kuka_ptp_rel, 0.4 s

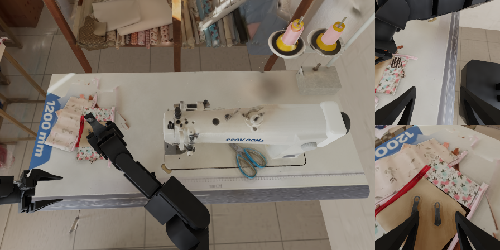R joints -61 4 59 -63 -50 -7 48, 748 88 34, 59 50 -63, 64 -77 0, 50. L joints 51 -50 -42 100 85 -41 -63, 528 156 118, 15 -77 -62, -98 -19 0, 61. Torso joints 160. Base. Camera 425 -200 827, 40 -3 -92, -2 -100 3

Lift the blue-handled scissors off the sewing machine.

R: PTP_REL {A1 1.03, A2 6.54, A3 -0.85, A4 -12.46, A5 -0.64, A6 -3.29, A7 4.90}
R: GRIP(73.8)
L: GRIP(62.2)
SET_base({forward 0.0, left 0.0, turn_left 0.12})
